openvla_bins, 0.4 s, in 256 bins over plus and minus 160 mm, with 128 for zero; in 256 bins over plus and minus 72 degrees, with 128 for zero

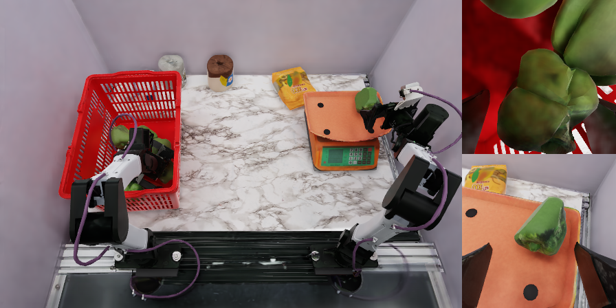R 493 -156 955, -23 -75 62, 97 -24 6, 101. L -234 60 1022, 5 11 99, 50 -86 7, 103. Camera 959, 0 -49 -87

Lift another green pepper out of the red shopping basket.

127 129 128 128 128 127 249 128 128 128 128 128 128 245
